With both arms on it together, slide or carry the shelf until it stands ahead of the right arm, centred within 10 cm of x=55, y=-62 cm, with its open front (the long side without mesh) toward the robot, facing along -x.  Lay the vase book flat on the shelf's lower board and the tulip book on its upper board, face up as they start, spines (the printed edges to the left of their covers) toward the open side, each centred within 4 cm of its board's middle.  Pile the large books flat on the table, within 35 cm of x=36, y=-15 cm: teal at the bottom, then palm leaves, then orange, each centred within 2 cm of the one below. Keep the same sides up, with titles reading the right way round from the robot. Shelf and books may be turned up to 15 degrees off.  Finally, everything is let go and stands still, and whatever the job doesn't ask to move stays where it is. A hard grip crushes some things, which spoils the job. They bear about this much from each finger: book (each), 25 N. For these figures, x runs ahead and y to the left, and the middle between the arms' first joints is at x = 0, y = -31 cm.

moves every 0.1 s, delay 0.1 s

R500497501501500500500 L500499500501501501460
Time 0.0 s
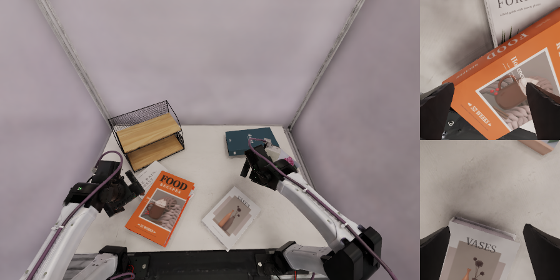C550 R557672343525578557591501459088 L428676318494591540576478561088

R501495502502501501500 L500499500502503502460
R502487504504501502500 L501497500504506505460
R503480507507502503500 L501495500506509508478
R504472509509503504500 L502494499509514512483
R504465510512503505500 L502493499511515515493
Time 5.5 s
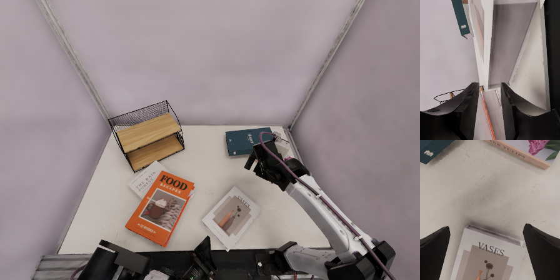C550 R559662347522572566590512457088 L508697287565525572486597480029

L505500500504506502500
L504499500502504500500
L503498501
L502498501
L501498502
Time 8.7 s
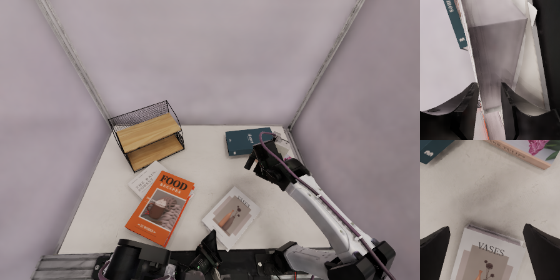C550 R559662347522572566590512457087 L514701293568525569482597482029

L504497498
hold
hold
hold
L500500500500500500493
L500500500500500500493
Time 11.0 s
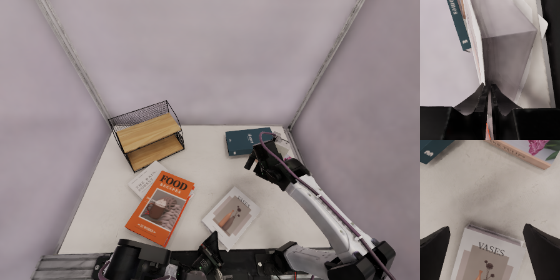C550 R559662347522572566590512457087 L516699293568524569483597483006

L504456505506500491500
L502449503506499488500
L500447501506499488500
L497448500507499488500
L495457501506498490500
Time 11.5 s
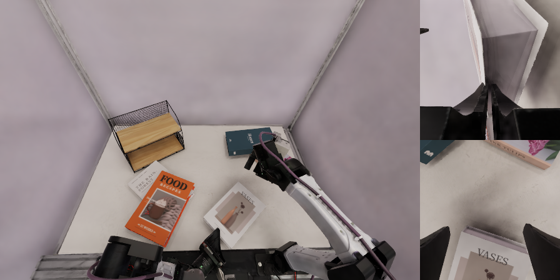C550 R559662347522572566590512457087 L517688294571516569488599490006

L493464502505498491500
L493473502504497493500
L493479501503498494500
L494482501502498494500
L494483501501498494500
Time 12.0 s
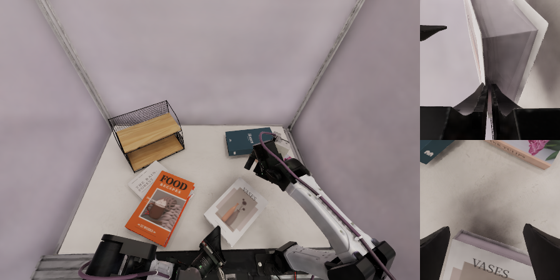C550 R559662347522572566590512457087 L517683294571511570491599494006

L494484501501498495500
L495485501501498495500
L495486501500498495500
L497490501500498496500
L498495500
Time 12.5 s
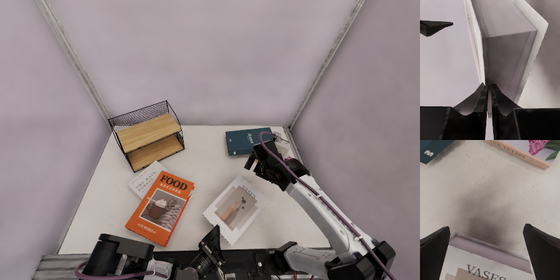C550 R559662347522572566590512457087 L516679294570507571495600494006

hold
hold
L501502500
L501502500
L501502500
L501502500
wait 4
L497501502500499501500
L493500504500497501500
L483496512500493501500
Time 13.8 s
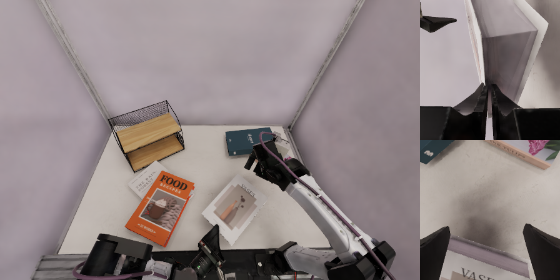C550 R559662347522572566590512457087 L515679294569507572496600495006

L473492520501489500500
L467486529501485499500
L466482537501482499500
L472484534501484500500
L475484535501484501500
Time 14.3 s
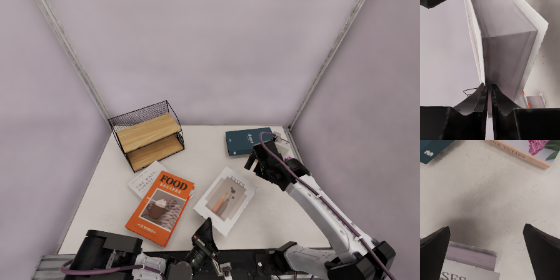C550 R559662347522572566590512457087 L506674303559505581499600495006

L477487536501485503500
L480490534501486504500
L483488537501486503500
L487486538501486502500
L492485535501488501500
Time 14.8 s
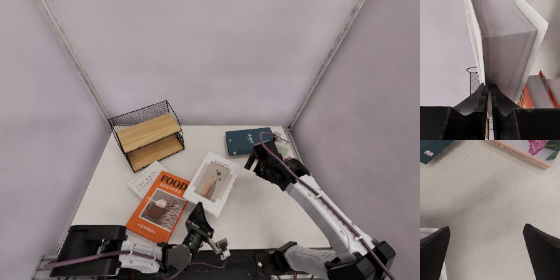C550 R559662347522572566590512457087 L498670315543505590497600495006

L497482538501488500500
L500482540501488499500
L501484537501489499500
L505489540501489500500
L510497541501489502500
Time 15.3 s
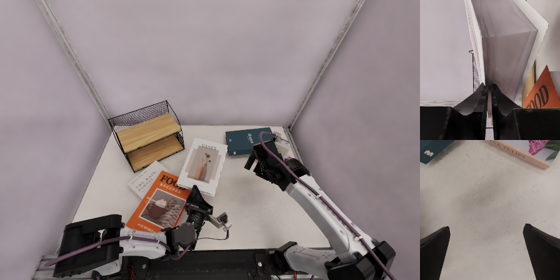C550 R559662347522572566590512457087 L493663330526503596502600497006

L512502538501490503500
L514506540501489503500
L516509539501488502500
L516508535501489500500
L516514534501487499500
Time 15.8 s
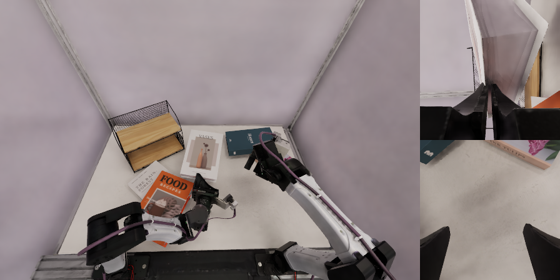C550 R559662347522572566590512457087 L498667345512504599497600497006

L515518531502486498500
L514517527502487497500
L515524525502487498500
L514527521501487498500
L514523518502488497500
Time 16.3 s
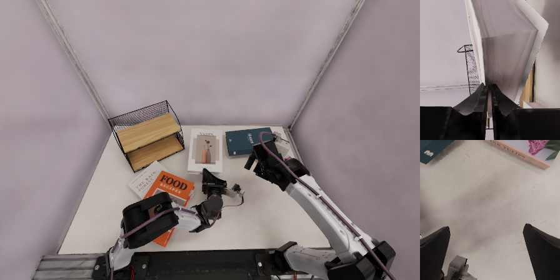C550 R559662347522572566590512457087 L504676355498503600497600497006

L514529516500489497500
L511532514499489498500
L508525512500491497500
L506527511497492497500
L503528509495494498500
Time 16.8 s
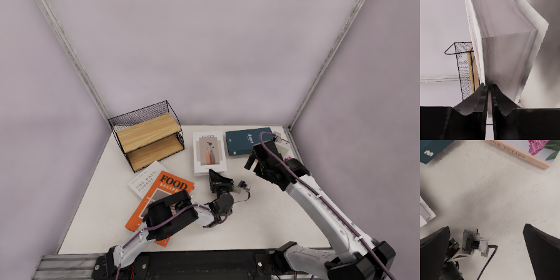C550 R559662347522572566590512457087 L510686359489503599498600497007

L502522508496495497500
L502524508494496498500
L500527506492496499500
L499523506493496500500
L499522505492497499500
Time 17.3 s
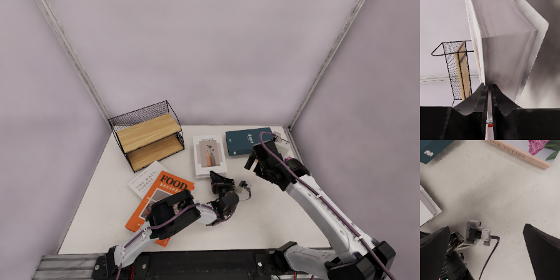C550 R559662347522572566590512457087 L511692360486509599500600490007

L499520504492498499500
L499518503493498498500
L500514503494498498500
L501510503494498497500
L502508503494499496500
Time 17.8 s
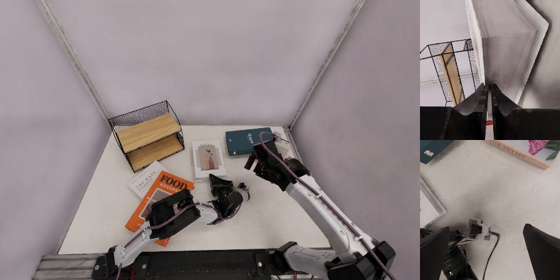C550 R559662347522572566590512457087 L510698360485517597499598482007

L501505503495499497500
L501505502495499498500
L501504502495500499500
L501504502496500499500
L500504502497500499500
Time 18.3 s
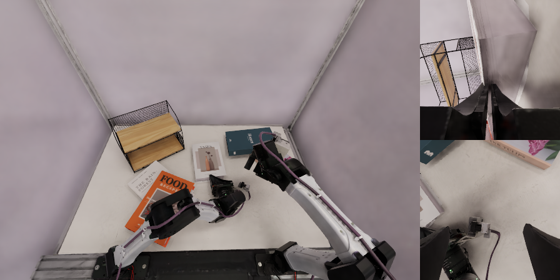C550 R559662347522572566590512457087 L510700360484521596502598479006

L500504501
L500503501
L500504502
L500504502
L500504502
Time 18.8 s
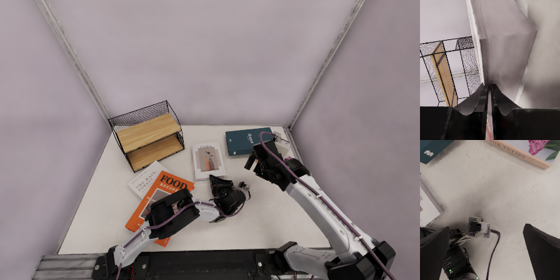C550 R559662347522572566590512457087 L510700360483521596503598479006

L500503501
L500503501
L500503501
L500503501
L500503501
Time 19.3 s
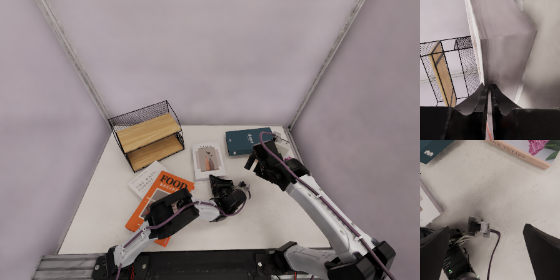C550 R559662347522572566590512457087 L510700360483522596504597478006

L500503501
L500503501499501501522
L500503501499501501522
L500502501499501500518
L498498499
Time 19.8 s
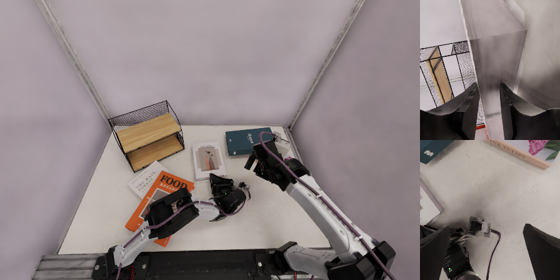C550 R559662347522572566590512457087 L511702361486526596502597474027

L498496498503497499500
L498496498503497500500
L498496498503497500500
L498496497503497500500
L498496496503498500500
L499498489
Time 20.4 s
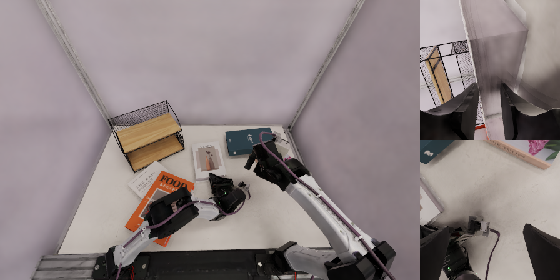C550 R559662347522572566590512457087 L510701361485524596503597476027

L501499482
L502496476
L503491473
L500479479
L497467485
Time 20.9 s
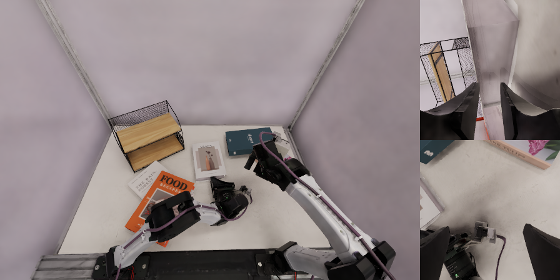C550 R559662347522572566590512457087 L512701355485523596502597477027

L495462491
L495464494
L497475494
L498486495
L499491495
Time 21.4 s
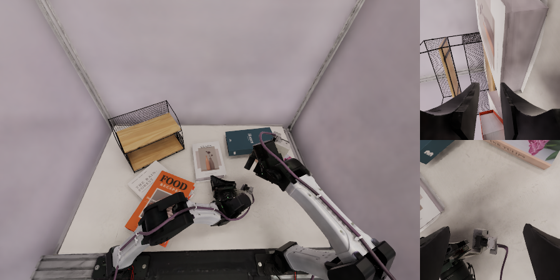C550 R559662347522572566590512457087 L511693353484523596503597477027

L499490496
L500490496
L500490496
L500490497
L500490498
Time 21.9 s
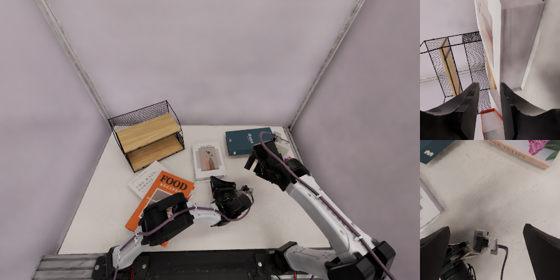C550 R559662347522572566590512457087 L511692352484523596501597477027

L499493500
L499498500
L499502500
L499504500
L500503500
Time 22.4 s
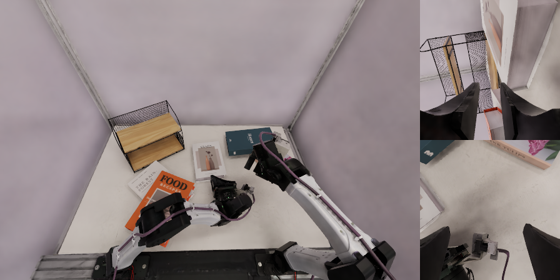C550 R559662347522572566590512457087 L511690352484523596503597477027

L500503500
L500503500
L500503500
L500503500
L500503500
L500503500
R500500500501501501460 L496500501
R499500500502502503460 L492496502
R497501501504503507460 L481487505499500500500
R495503501507505510478 L472476508499499498500
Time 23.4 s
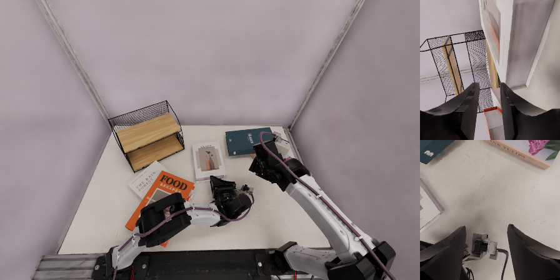C550 R559661347521572566589513457046 L509692351483524596500597476027

R490507502509506513482 L468462512498499495500
R486510503510506515492 L467456516498498493500
R483509505510506515500 L470463515496499494500
R479510507511506516500 L469471512495499496500
R474510508512506517500 L468478510493500497500
